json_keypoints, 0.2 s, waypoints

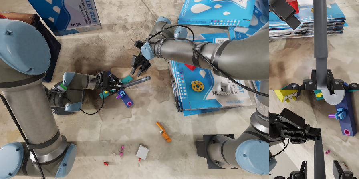R 416 -9 241, -70 48 -52, 7 -68 -73, 45. L 365 68 172, 6 -85 -52, -100 -4 -6, 19. Camera 75 7 945, 33 -1 -94, -1 -100 1
{"right": {"points": [500.7, -66.7, 303.9, 414.2, 13.5, 264.9, 418.6, -30.7, 217.8]}, "left": {"points": [357.0, 170.0, 234.4, 345.4, 67.0, 170.8, 384.3, 68.6, 173.0]}}

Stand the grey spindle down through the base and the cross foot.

{"right": {"points": [488.9, -59.7, 294.9, 402.3, 20.5, 256.1, 406.7, -23.0, 209.3]}, "left": {"points": [356.9, 170.0, 234.3, 354.7, 67.4, 171.3, 374.7, 68.2, 172.4]}}
